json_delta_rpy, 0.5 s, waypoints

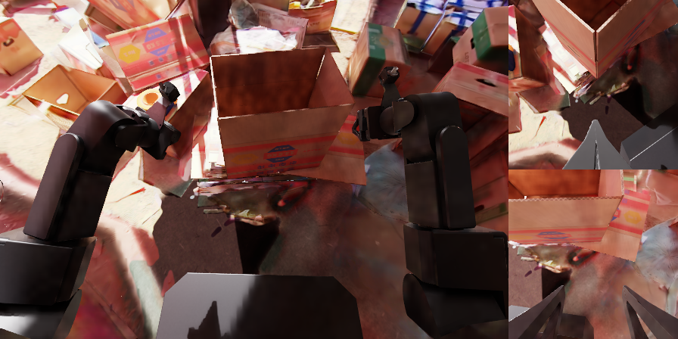R 589 -243 658, 52 8 -85, 15 -99 0, 59. L 546 214 655, 51 -26 -82, -57 -82 -9, 0. Base. Camera 218 24 1073, 51 1 -86, 2 -100 1

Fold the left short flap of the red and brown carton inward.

{"right": {"position": {"x": -0.1, "y": -0.1, "z": -0.2}, "rotation": {"roll": 0.0, "pitch": 0.1, "yaw": 0.0}, "grip": 0.60}, "left": {"position": {"x": 0.0, "y": -0.1, "z": -0.1}}, "base": {"forward": 24.3, "left": -1.7, "turn_left": 0.0}}
